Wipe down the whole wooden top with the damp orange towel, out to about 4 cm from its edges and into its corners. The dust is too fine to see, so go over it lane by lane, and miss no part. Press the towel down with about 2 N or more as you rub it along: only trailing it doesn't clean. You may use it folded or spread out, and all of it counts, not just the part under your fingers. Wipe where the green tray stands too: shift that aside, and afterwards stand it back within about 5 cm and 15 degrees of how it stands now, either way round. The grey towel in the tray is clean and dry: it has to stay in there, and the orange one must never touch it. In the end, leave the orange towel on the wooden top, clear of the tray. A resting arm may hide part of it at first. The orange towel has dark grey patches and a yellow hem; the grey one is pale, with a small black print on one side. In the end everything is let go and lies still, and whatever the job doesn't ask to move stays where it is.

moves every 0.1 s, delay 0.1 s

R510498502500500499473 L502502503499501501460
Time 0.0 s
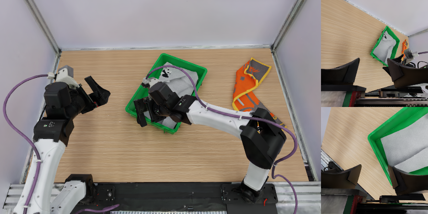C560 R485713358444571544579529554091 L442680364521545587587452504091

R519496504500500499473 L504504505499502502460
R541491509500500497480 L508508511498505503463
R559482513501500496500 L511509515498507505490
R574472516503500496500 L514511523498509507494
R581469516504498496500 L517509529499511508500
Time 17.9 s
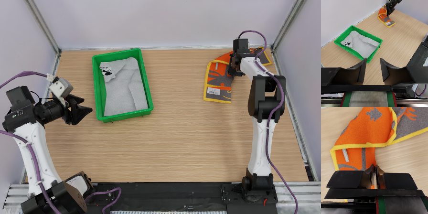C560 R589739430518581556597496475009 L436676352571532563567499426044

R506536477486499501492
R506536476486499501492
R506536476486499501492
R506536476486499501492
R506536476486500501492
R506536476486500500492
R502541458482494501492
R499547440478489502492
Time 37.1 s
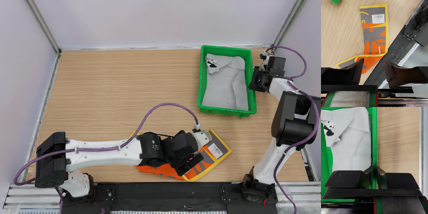C560 R605728404500573568598513486012 L522713313549581531551502414064

R527499519508492503490 L546509491498495502500
R516509517506491503490 L532507495499495502500
R502515515505491504490 L516502500501495501500
R496515516506491503490 L508497504502496500500
R492507518508492503490 L503496506503496499500
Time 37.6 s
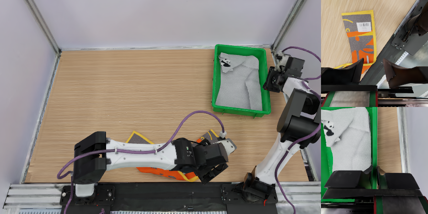C560 R619730404502573568598512484012 L538718307545585527552500415064

R492501519509493503490 L502495507503497498500
R492499518509493504490 L503495507503497498500
R492500517508493504490 L503495507503497498500
R492501516508493504490 L504495506503497498500
R491501516508493504490 L504495505502498498500
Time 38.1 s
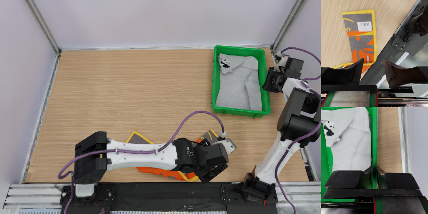C560 R619730404501572569598512486012 L538718308544585528553501415064

R492500515507494504490 L504496503
R493498512506495503490 L502498501
R495497509505496502490
R497498505503498501490
R499498503
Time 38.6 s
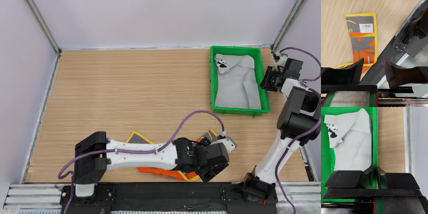C560 R617731408496569572598515491012 L539717309545584531555501416064

R500498501
hold
hold
hold
hold
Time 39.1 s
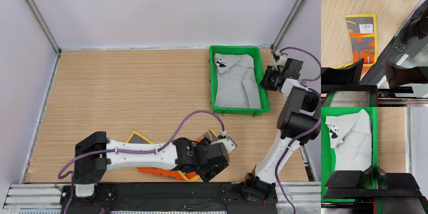C560 R617731409494567574598516493012 L539717309545584531555501416064

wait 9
L504508501
L508516502500499500500
L514534504
L518552506
L514557506
L507556505500498502500
L501542504
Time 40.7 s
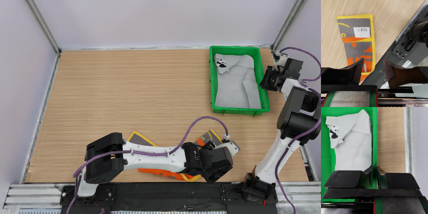C560 R617731408495568573598516492012 L544727309546583531555501416064

L501530504
L500525504
L499525504
L496523504
L494519504
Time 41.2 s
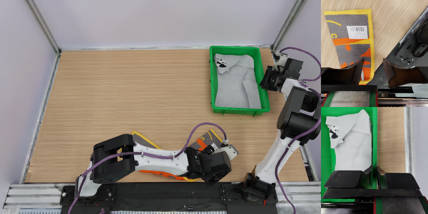C560 R617731408495568573598516492012 L546736309547583531555500416064

L493514504
L493513504
L492513504500498503500
L491512503500498503500
L491512503500499503500
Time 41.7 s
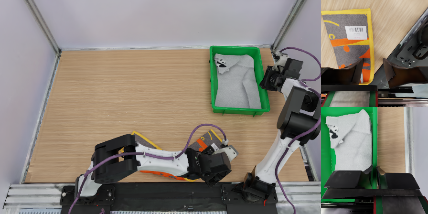C560 R617731408495568573598516492012 L547738309548582531555499416064

L491511503499499504500
L491511502499499504500
L490511501499499505500
L490511501499499505500
L490511501499499505460
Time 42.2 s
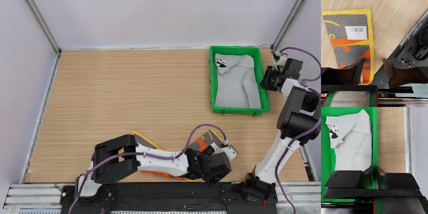C560 R617731408495568573598516492012 L547738310549581532555500417064

L490511501499499505460
L491511499498500504460
L492511493497502504473
L492511493497502505477
L489512494498502506491
